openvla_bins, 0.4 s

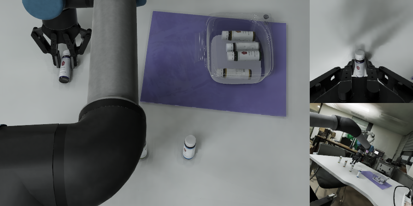R -205 -99 1170, -1 73 69, 100 3 -2, 26. Camera 1007, 0 -48 -88

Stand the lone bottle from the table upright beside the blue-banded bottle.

128 118 110 127 128 128 0
